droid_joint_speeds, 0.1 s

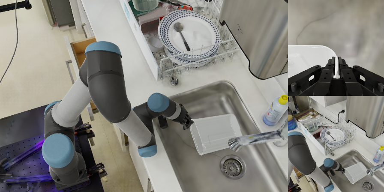R joints -192 -59 131 -196 -88 177, 579 24 -54, 56 -8 -83, 14 99 0, 6. Camera 132 -587 1419, 17 47 -86, 94 -34 0

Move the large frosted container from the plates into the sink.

[0.00, 0.04, -0.01, -0.04, 0.00, 0.00, 1.00]
